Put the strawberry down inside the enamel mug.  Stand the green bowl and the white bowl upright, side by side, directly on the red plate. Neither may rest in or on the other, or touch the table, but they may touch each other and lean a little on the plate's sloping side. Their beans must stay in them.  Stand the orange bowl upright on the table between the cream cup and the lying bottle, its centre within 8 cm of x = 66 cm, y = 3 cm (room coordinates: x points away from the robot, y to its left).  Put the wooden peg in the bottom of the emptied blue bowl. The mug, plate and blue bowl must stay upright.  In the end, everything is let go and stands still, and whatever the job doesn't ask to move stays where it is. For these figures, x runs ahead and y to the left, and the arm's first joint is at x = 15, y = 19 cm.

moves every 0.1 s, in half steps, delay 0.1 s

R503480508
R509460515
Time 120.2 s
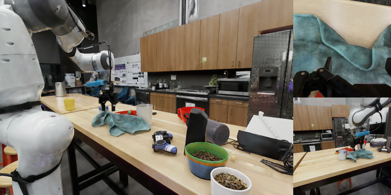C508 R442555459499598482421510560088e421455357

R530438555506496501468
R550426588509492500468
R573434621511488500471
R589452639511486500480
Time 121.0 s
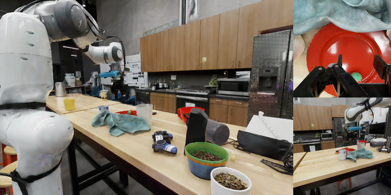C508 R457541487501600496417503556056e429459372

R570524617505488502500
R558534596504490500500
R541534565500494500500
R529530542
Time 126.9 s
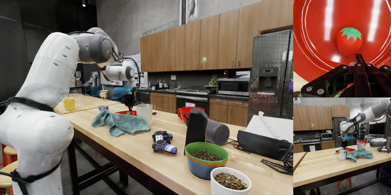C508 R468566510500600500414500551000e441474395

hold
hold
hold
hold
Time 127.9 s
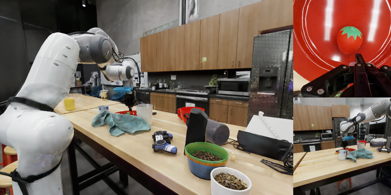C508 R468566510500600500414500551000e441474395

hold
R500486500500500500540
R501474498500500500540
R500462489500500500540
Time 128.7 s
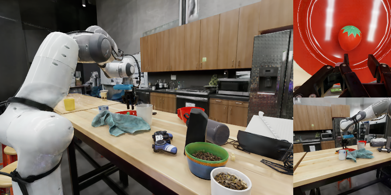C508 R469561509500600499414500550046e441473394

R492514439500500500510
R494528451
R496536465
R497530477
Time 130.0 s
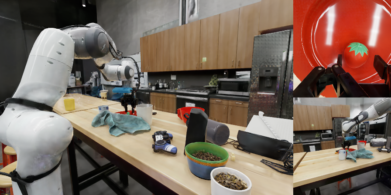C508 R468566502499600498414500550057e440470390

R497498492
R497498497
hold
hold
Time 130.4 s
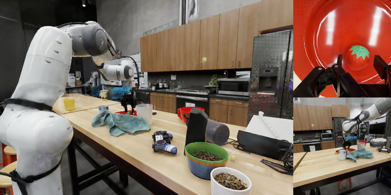C508 R468566501500600499414500551057e439469388

R500502504
R500502504
R500502504
R500502504
R500502504
R501502503
R501502503
R501502503
R500502504
R500502504
R500502504
R500502504
R501500503
R500500504
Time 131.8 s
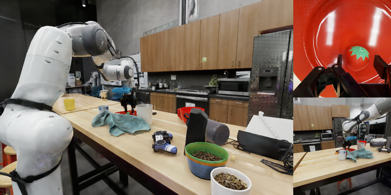C508 R467566501500600499414500551057e439469388

R501498503
hold
hold
hold
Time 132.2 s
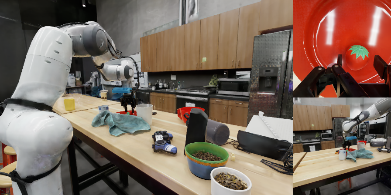C508 R468566501500600499414500551057e439469389

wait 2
R500500500500498500460
R500500500500498500460
R500500500500498500460
R500500500500500500460
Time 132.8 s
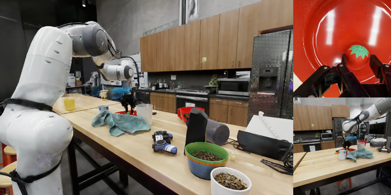C508 R467566501500600500414500551036e439469389

R500500500500500500464
R500500500500500500464
R500500500500500500464
hold
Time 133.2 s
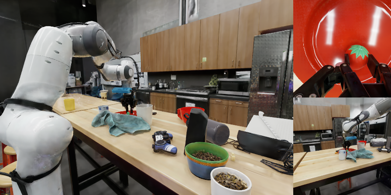C508 R468566501500600500414500551036e439469389

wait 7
R498478499
R498458499
R468420494
R438390483
R398376474
R371372464
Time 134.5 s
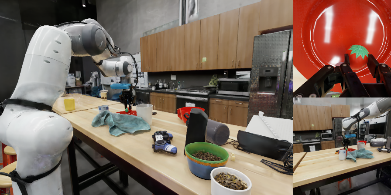C508 R464557503499600501414499550036e437468387

R354384458
R350400454
R361422453
R372442453
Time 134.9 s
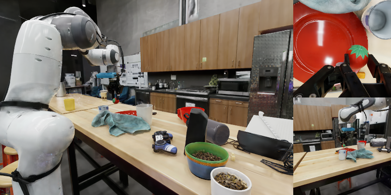C508 R442540501499600501413498549036e430463381

R399472457
R418496459
R451516463
R475526467
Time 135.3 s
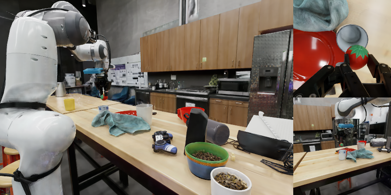C508 R424535498499600500413499549036e426461378

R494520473
R503512479
R503504484
R502500486
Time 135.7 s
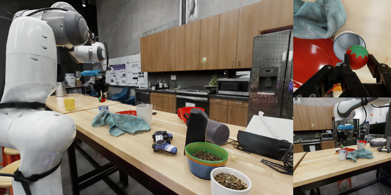C508 R423538497499600499413500550036e425461377

R504498486
R503496488
R504496491
R502498496
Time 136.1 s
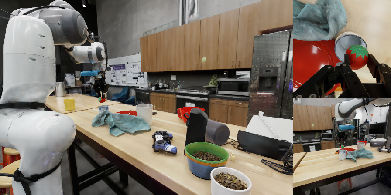C508 R423537495500600500414500551036e425460375

hold
R498502504
R498504504
R498502504
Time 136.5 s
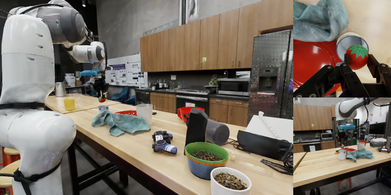C508 R423537494500600500414500551036e424459374

R498502504
R498502504
R498502504
R498502504
R498502504
R498502504
R500502504
R500500504
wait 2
R500498504
R498496504
R499498502
hold
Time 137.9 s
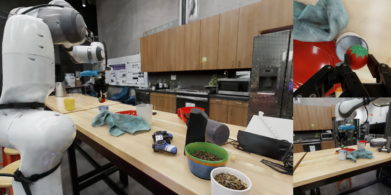C508 R423538495500600500414500551036e424460375

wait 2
R503516503
R505532509
R507548510
R507558510
R506558505
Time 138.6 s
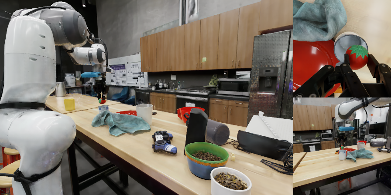C508 R423541496499600499414499551036e425460377

R507554499
R507550494
R506546492
R507544490502498495490
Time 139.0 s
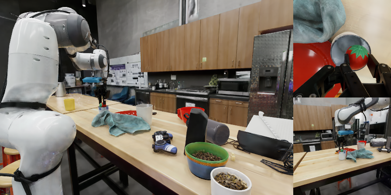C508 R423549498497600499414498551036e426462379

R507544490502498495490
R509544489501498494490
R509544489501498494490
R510538492501498494490
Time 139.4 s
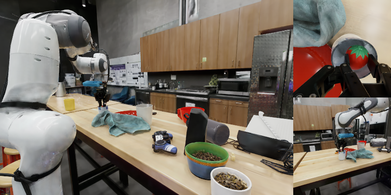C508 R423555498497600499414498551036e426462380

R510530492501498492490
R510518492501498492490
R510510492501498492490
R510506492501498492514
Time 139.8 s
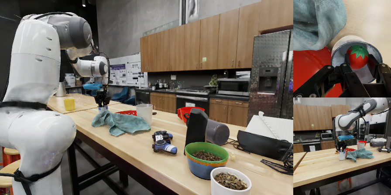C508 R423559498497600499414498551036e427463381

R510504492501498492500
R510504492501498492500
R509504491501500494496
R509504491
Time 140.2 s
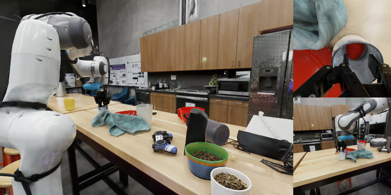C508 R423559498498600499414499550039e427463381

R507504490
R507504490
R504500491
R502494495
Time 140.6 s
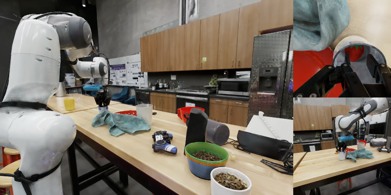C508 R424560497500600499414500550034e427462381

R502492496
R501494498
R500496500
hold
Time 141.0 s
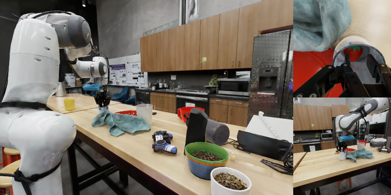C508 R424559496500600500414500551034e426462380

hold
hold
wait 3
R498492499500500500490
R498486499500500500490
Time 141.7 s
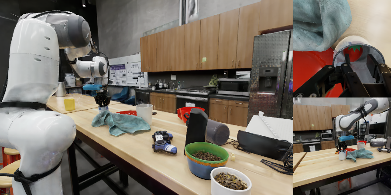C508 R424559496500600500414500551033e426462380

R498468499500500500492
R498450499
R498432499
R498420499
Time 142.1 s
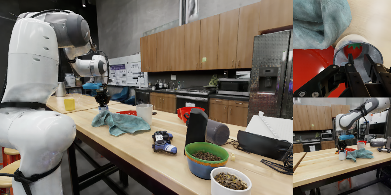C508 R424556496501600500414500551024e426461379

R519416467497496501500
R539416434497494501500
R562430396497488503500
R576444370497484503500
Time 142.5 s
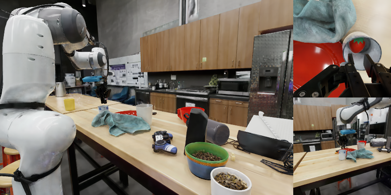C508 R428545493503600500414502551024e424459373

R585460350497480503500
R585472341497480501500
R581478339499478502500
R577482339499478502500
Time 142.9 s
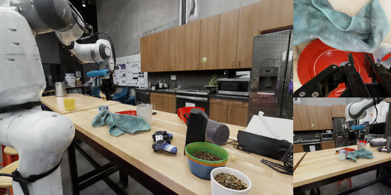C508 R443538474504600498411505546024e421455358

R576486341499478502500
R575486343500478500500
R576488346502478501500
R580488347501478498500
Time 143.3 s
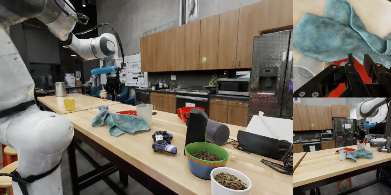C508 R457536452506600497408506539024e415454341

R582490346501476498500
R586490348500476496500
R587490351500476496500
R586488352500476496500
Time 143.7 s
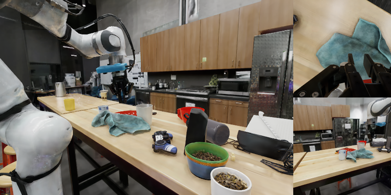C508 R471535430506600497405507532024e410457327

R585488354500476496500
R587488355501476494500
R587488355501476494500
R587488355501476494500
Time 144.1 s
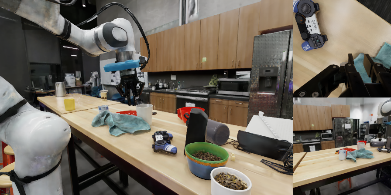C508 R485534408509600497403509524024e405461316

R588490358500476496500
R588492358500476496500
R590496359500476496500
R592498359500476496500
